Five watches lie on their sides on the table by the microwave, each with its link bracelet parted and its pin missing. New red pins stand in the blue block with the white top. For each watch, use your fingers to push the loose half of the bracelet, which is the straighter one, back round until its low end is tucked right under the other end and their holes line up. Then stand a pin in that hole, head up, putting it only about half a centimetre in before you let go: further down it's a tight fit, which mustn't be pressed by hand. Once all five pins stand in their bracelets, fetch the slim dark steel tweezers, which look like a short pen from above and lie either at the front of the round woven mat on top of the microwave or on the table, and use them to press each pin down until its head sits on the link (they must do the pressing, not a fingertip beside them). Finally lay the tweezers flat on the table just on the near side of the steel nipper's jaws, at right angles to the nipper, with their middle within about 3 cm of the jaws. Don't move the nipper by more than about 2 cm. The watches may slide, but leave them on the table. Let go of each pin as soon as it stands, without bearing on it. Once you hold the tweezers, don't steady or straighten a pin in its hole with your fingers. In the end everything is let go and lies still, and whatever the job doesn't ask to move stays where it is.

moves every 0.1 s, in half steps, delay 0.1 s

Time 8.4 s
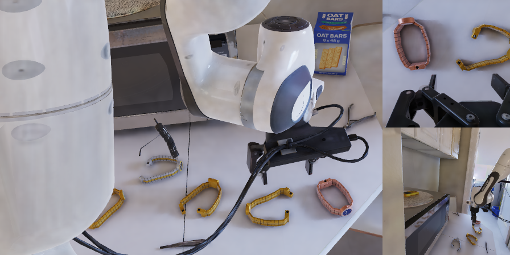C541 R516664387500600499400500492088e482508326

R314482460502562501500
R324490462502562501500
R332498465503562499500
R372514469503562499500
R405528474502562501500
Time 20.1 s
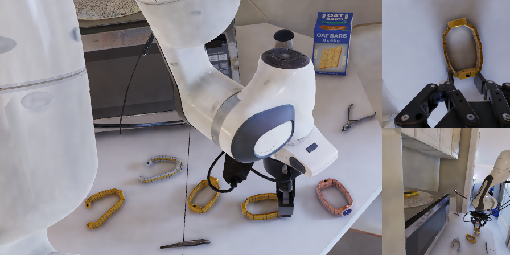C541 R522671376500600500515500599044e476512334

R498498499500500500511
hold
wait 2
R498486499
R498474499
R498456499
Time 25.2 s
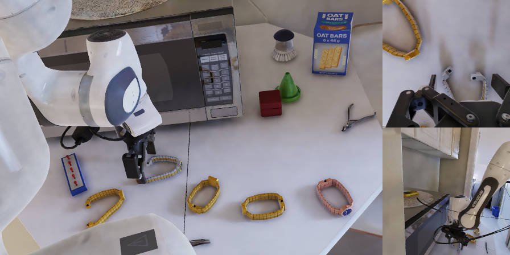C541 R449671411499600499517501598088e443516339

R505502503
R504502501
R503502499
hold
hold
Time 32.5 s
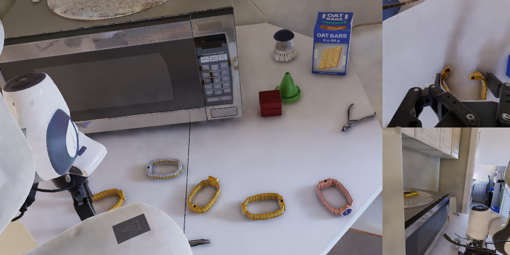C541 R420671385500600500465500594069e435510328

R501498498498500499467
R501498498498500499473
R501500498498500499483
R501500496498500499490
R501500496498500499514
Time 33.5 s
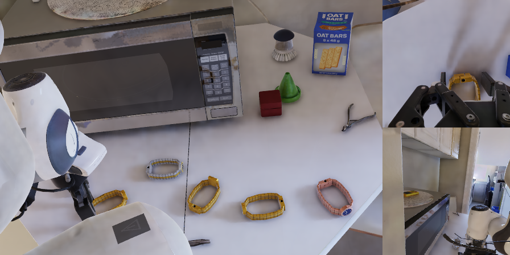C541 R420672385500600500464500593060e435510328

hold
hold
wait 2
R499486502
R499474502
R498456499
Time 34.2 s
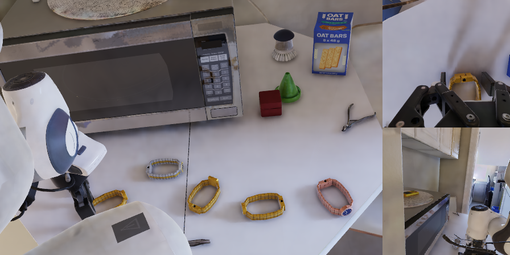C541 R421671385501600500464501593060e435509327

R498442499
R486434517502490501460
R477430535503478499460
R458446575504470498461
R444462609502466497472
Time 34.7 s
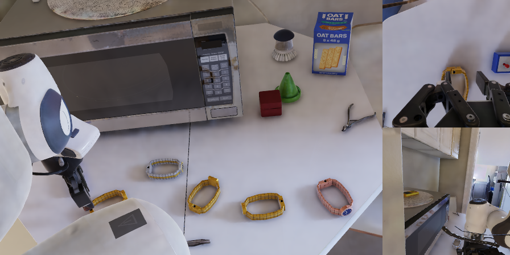C541 R418662390501600501457500590036e436507324

R433480636502464497482
R428498651502462494492
R429514654502460494500
R428524651502460494500
R439528627502458494500
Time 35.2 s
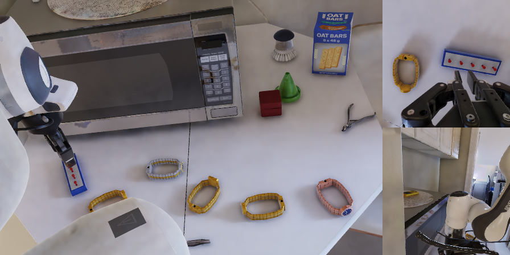C541 R405656414504600504438499579017e432512329

R451526604502458497500
R468524567501470498500
R482520538500482500500
R491516521497490501500
R493512510497494501500
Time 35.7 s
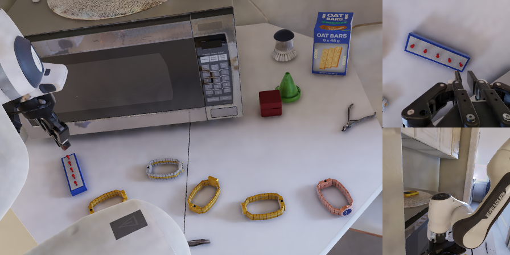C541 R400658426505600506427500568017e428519336

R494510506
R495508504
R496508502
R499506502
R499504502
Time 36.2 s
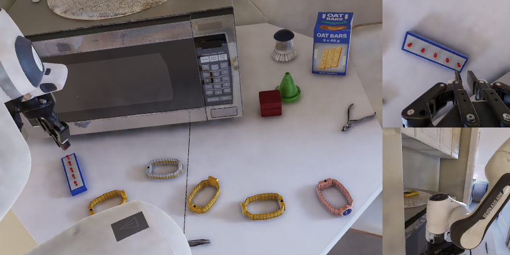C541 R399659427505600505425501567017e428521337

hold
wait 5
R502514497
R505530496
R505534496
R504534498
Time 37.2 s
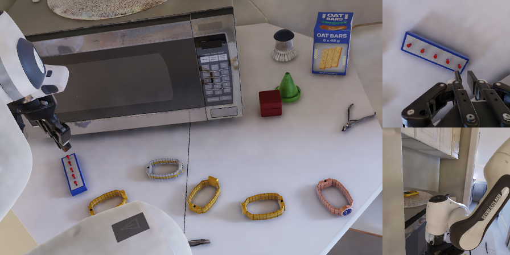C541 R400661427506600504425502566017e428522339

R499528504
R497524508505500503500
R495518511505500503500
R495516511505500503500
R495512511505500503500
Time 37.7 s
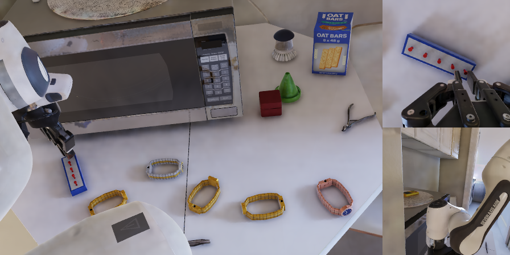C541 R401665426506600502425503566017e427524340

R495508511507500504500
R495506511507500504500
R495504508505500503500
R495504508505500503500
R496504507505500503500
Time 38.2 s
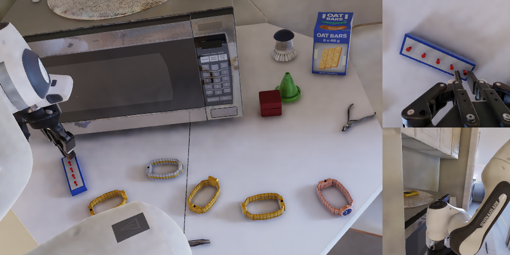C541 R400666426506600503425502566017e427524340

R497504505
R499504502
hold
hold
R501498496
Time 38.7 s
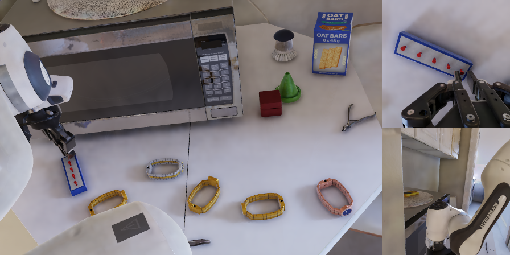C541 R400667427505600505425500566017e427525341

R501498496
R501498496
R501498496
R499496497
R499496497
R499496497
R499496497500500500483
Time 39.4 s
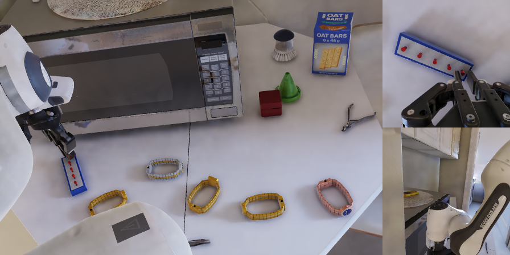C541 R400667427505600505425500566017e427525341

R501496498500500500483
R501496498500500500486
R501496498500500500495
R501496498500500500495
R500498500500500500495
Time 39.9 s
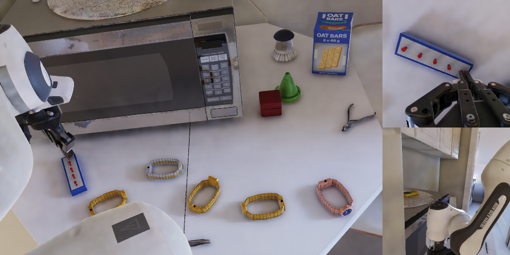C541 R400667427505600505425500566005e427525341

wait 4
R501500496
R503498492497500498495
R503494492
R503490492
R503486492
R503482492
R503476492
R503472492
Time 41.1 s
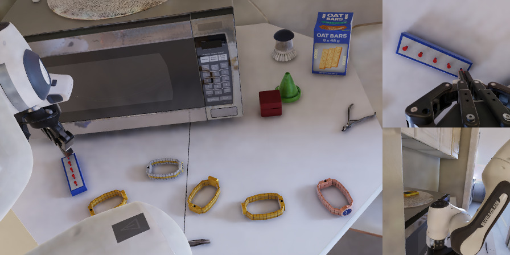C541 R400665427504600506425499566005e428523340

R504466491
R504460491
R537464483
R570470474
R620480461
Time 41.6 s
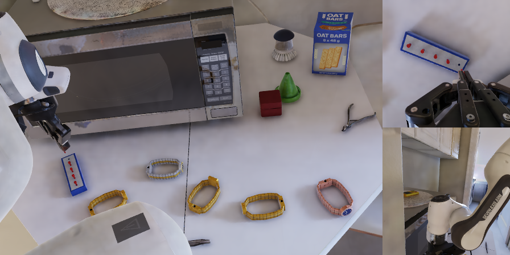C541 R402659426504600505425500566005e431519337

R656488454
R675490451
R681492449
R678490446
R675490447
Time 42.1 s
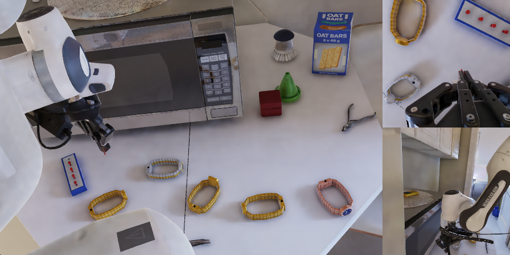C541 R433659419506600503425502567005e441513334

R672488448503498502495
R671488449
R670488451
R671490454
R670490455
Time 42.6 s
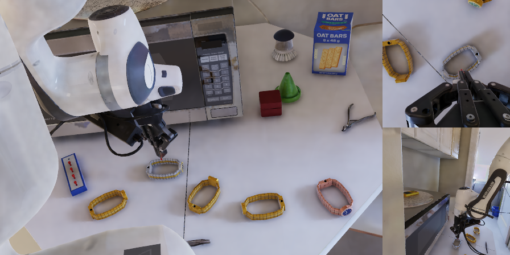C541 R466659409505600504425501566005e454508331

R669492457
R669492460
R671492461
R672492464
R673494465
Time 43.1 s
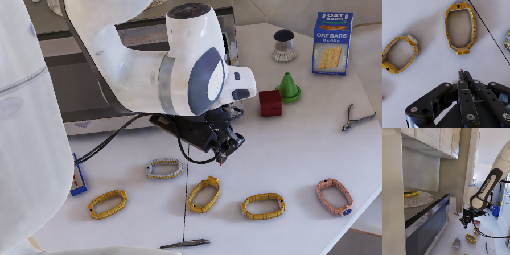C541 R499658399504600504425501566005e467506328

R675494466
R676494471
R673500476
R669510479
R637526487
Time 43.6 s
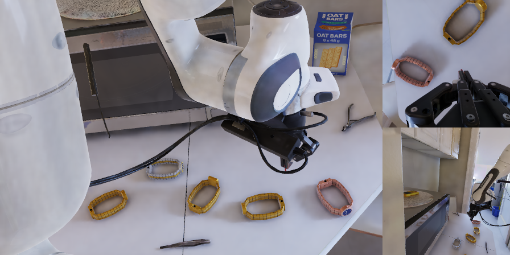C541 R531656389505600506425500566005e478507326

R609540494
R564538508
R531532518
R514520523
R509512523
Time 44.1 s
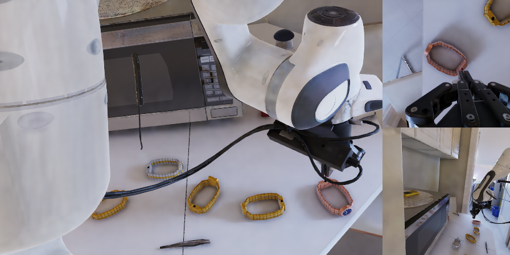C541 R544660386506600506425501566005e485510328

R510508518
R511508517
R510508514
R509508508
R505506503
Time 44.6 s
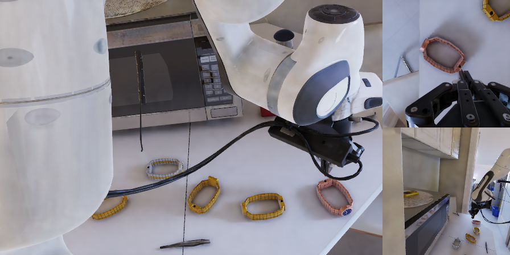C541 R544661389505600505425500566005e485512329

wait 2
R498498499
R497496498
R497496498
R497496498
R498496499
R498496499
R498496499
R498496499
R498502499
R498508499
R498512499
R499514497
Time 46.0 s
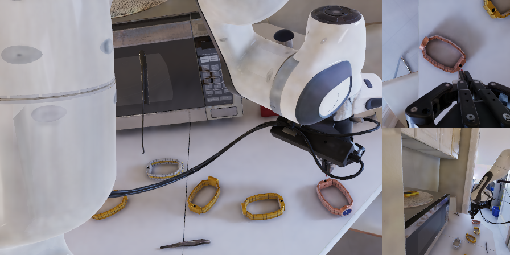C541 R545662389504600505425500566005e486513330

R499514497
R501516498
R501516498
R501514498
R504514498
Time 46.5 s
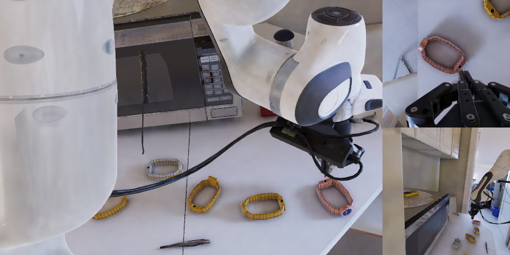C541 R544662389504600505425500566005e486513330

R504512498
R504510501
R504508501
R505504503
R504502505
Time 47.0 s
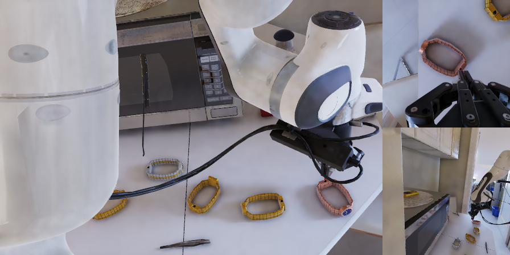C541 R544664388504600504425500566005e487514331

R502500504
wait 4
R502502501
R502504501
R502508501
R502510501
R503512502
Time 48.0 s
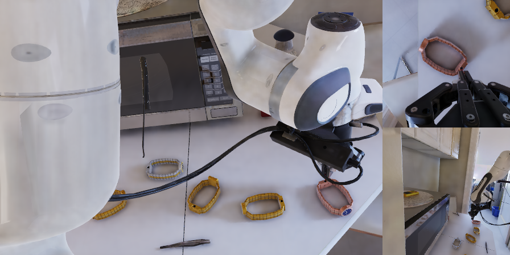C541 R545664389505600505425500566005e487514331

R505512503
R505508503
R505506503
R503504502
R503502502
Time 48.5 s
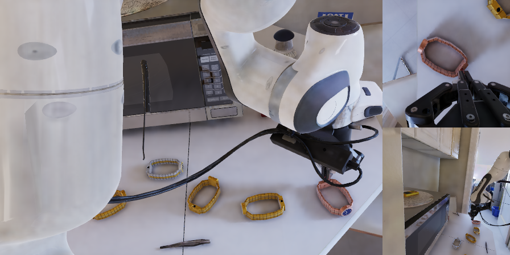C541 R545666389505600505425500566005e487515332

R503502502
R503502502
hold
hold
hold
hold
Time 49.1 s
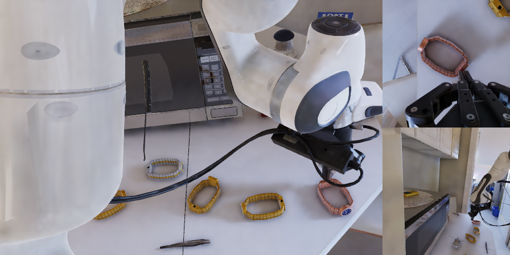C541 R545666389505600505425500566005e488515332

hold
hold
R500498500502500501514
R500498500502500501513
R500498500500500500512
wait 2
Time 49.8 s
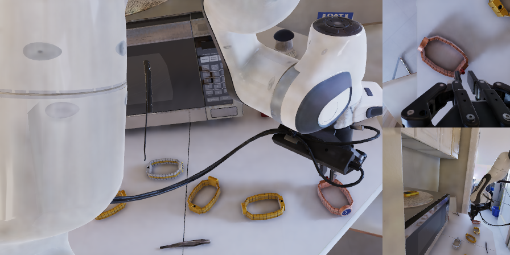C541 R545666389504600505425500566018e488515332

hold
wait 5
R499490497
R499482497
R501468496
R501456496
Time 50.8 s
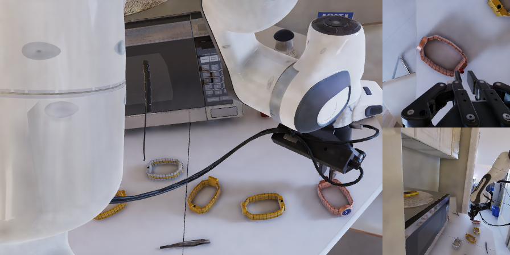C541 R545665390505600505425500566018e487515332

R466460501
R428470504
R376482510495500504500
R341488513495498504500
R322490518495498504500
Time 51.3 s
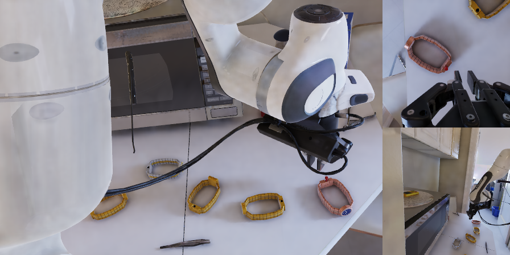C541 R534662395504600505424500565018e481512331

R319488518
R324486517497498501500
R329486517
R332488517500500500500
R333488518500500500500
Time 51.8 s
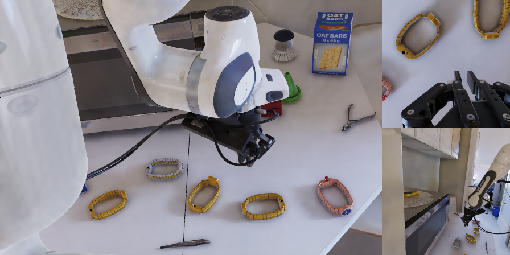C541 R499661402502600503422500562018e468509332

R335490519
R335490522500500500500
R334490523497500501500
R333492525497498501500
R334492528
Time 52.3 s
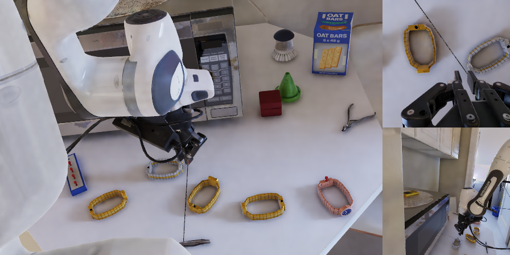C541 R469661407502600504420499560018e457508332

R334494531494500501500
R336498532494500501500
R338504536493500500500
R339508538493500500500
R338510540491500499500
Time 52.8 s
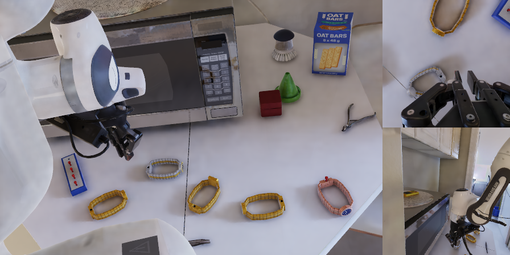C541 R433658414500600504419497558018e445510332

R342514541492500497500
R347518541492498497500
R377528535492498497500
R407536530492500497500
R451534521493502496500
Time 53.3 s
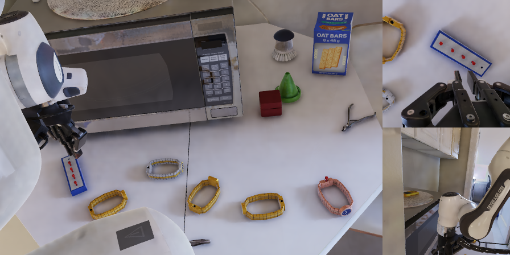C541 R404659420498600502417497556018e435516335

R481526514495502497500
R499516509495502497500
R505508503495502497500
R504504501495502497500
R506504499495502497500
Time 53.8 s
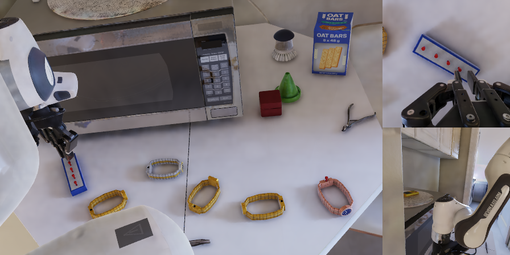C541 R401662421499600502417498555018e432519338

R506504499
R504504501
hold
hold
R497500498
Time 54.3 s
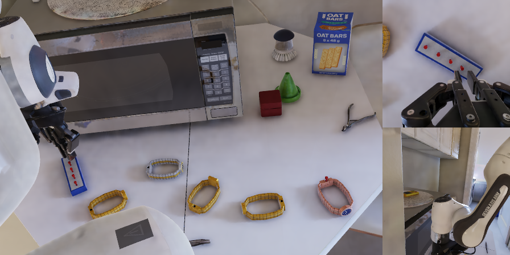C541 R403663422501600500417500556018e432520339

R497500498
hold
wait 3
R500506500
R498512499
R498518499
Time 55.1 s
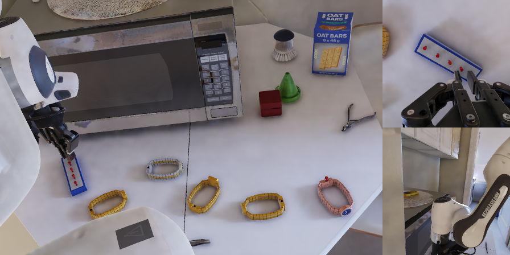C541 R402663421500600500417500556018e432520339

R499520502
R498518503
R498516506
R497512508
R497508508
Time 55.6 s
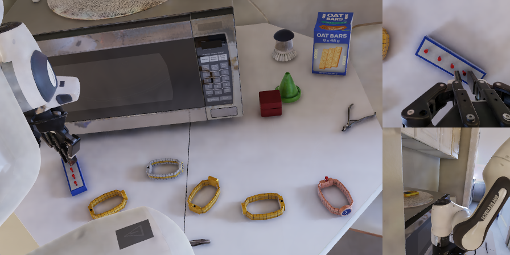C541 R402666420501600498417502556018e432521340

R497506508
R496504507
R496502507
R496502507
R497502508
R498504506
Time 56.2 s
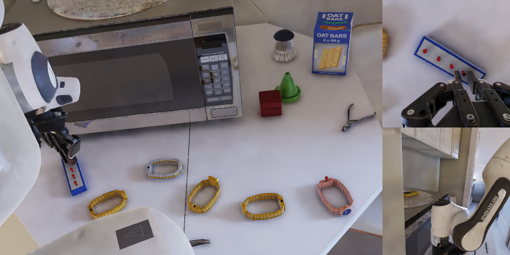C541 R402666421501600499417501556018e432522340

R499504502
hold
hold
hold
hold
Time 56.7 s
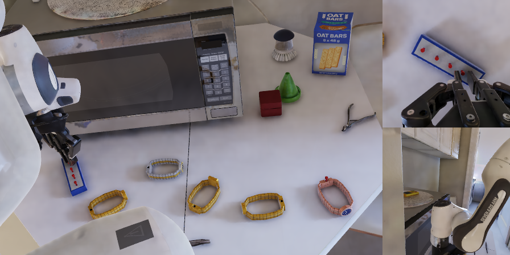C541 R402667422500600500417500556018e431522341

hold
R500498500499502502482
R501498498499502502482
R499498497499502502486
R498498499500500500495
R498498499500500500495
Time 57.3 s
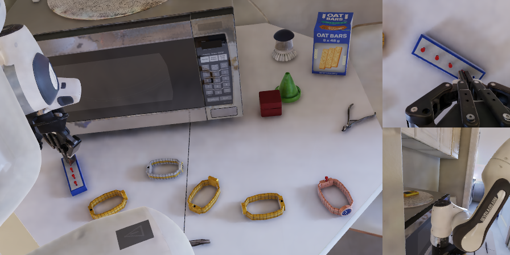C541 R402667422500600500418500557005e432522341

R498498499500500500495
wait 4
R501496496
R501494491498500499495
R501490491
R501486491
R501482491
R501478491
R502472489
R503468488
R505460484
R506454483
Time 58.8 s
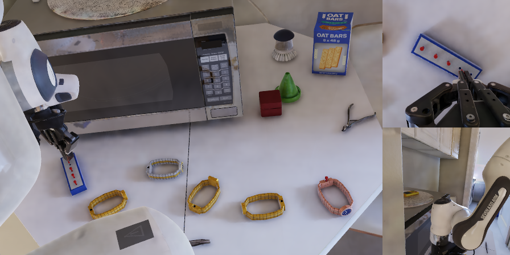C541 R401664423499600501418499557005e432521340

R541458470495500497495
R575466458495500497495
R626476441495500497495
R663482429
R683486424
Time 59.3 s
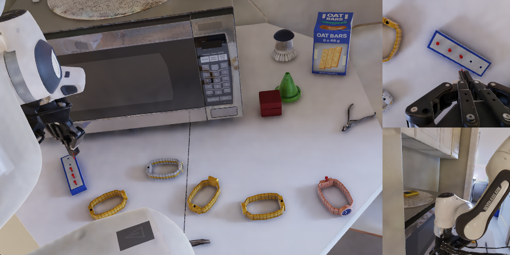C541 R413659418501600499419501558005e437515336

R690486421
R686486416
R680486417
R676486416
R674486420503494502495
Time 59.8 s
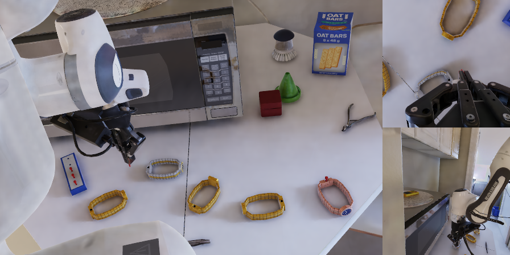C541 R448659407501600498419502558005e450508330

R673486422503494502495
R672486423503494502495
R672486426
R671486428
R670488429
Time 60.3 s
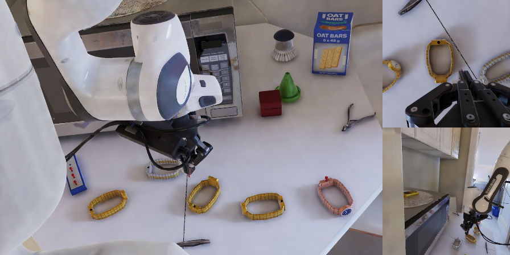C541 R482659394500600499419501558005e462504325

R669488431
R665494433
R660498437
R631510449
R602520464
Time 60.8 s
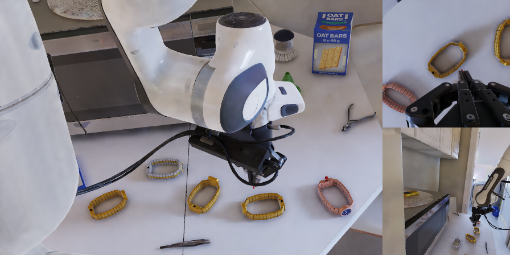C541 R513658381500600499419500558005e472504322

R562522485
R532520499
R513516509
R507510512
R508506510
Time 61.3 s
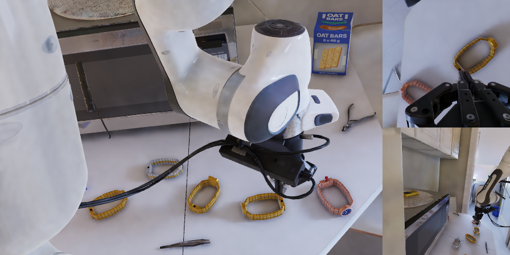C541 R519660378499600499418500558005e476505323

R509506508
R508506505
R508506503
R504504501
hold
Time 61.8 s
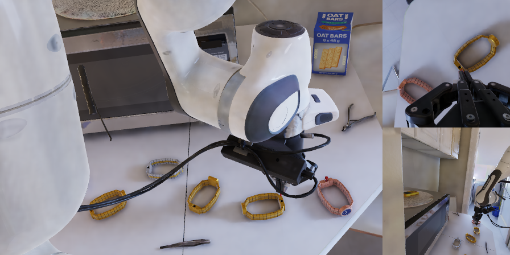C541 R521661379500600500417500556005e476505324

hold
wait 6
R499504502
R501510503
R501512503
R502514501
